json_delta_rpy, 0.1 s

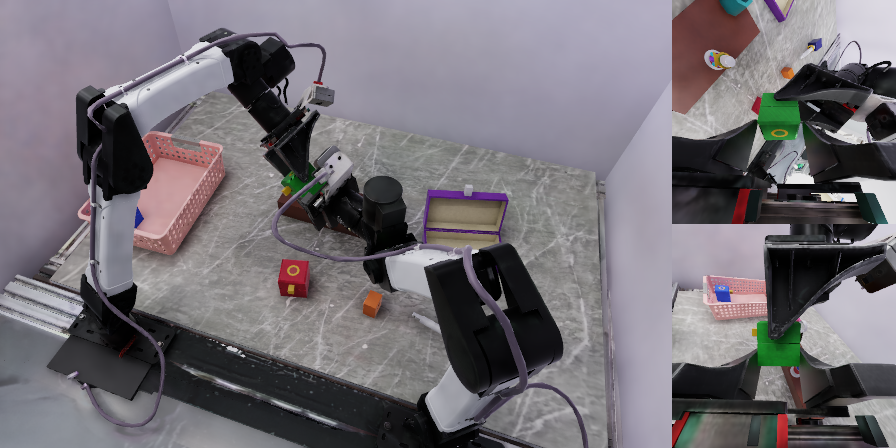R 304 27 198, 42 91 -1, 88 -40 26, 54. L 317 54 217, -15 -73 -67, -47 -54 70, 74. Camera -211 -204 799, 59 21 -78, 33 -95 -1

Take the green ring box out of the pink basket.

{"right": {"position": {"x": -1.1, "y": 1.4, "z": -0.2}, "rotation": {"roll": 0.0, "pitch": 0.1, "yaw": 0.2}, "grip": 0.14}, "left": {"position": {"x": 1.8, "y": 1.6, "z": 2.1}, "rotation": {"roll": 0.0, "pitch": -0.3, "yaw": 0.2}, "grip": 0.85}}
